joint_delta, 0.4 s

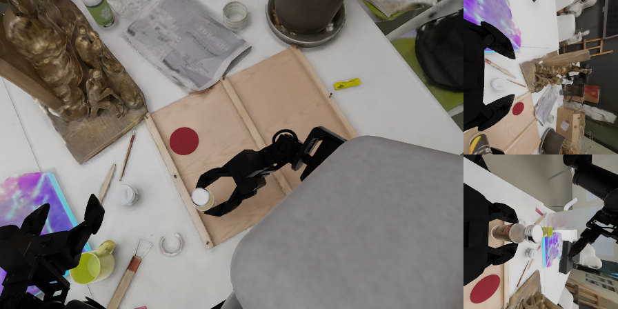R joints 7 -21 31 -126 15 31 63, 255 91 156, 0 87 -50, 100 0 0, 52. L joints 19 9 29 -153 -14 74 -56, 378 336 251, 79 -22 -58, -26 -97 2, 92. Camera 155 62 898, 23 -11 -97, -45 -89 0

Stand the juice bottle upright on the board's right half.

R565494390484422504406479
